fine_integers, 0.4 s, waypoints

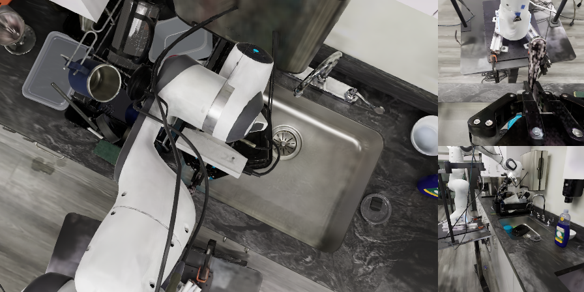R 369 -51 317, -63 14 -76, 19 98 2, 11. Camera 307 -116 1304, 14 4 -99, 28 -96 0
36852,-5147,31704,-2182,-24316,-1107,1136

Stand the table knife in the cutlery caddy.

36741,11291,35096,-1918,-22771,-878,18
